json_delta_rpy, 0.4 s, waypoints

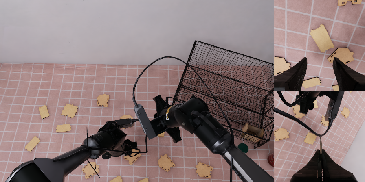R 297 -64 216, 29 24 -93, 82 43 37, 2. L 237 74 42, 0 -1 -100, 16 -99 0, 50. Camera 18 8 939, 47 0 -88, 0 -100 1

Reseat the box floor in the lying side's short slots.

{"right": {"position": {"x": 2.0, "y": 1.6, "z": 3.8}, "rotation": {"roll": 0.5, "pitch": -0.6, "yaw": 0.1}, "grip": 0.00}, "left": {"position": {"x": 41.1, "y": 1.2, "z": -5.7}, "rotation": {"roll": 0.1, "pitch": -0.3, "yaw": 29.7}, "grip": 0.51}}
